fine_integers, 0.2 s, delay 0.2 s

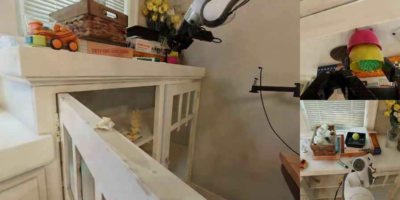R 638 -334 60, 57 -37 -73, 55 84 0, 56. Camera 383 491 -33, 40 -89 -19, -91 -42 5
63771,-33392,6018,6844,23112,-2722,5570

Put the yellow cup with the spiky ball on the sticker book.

63700,-32659,11119,6906,23090,-2682,1602
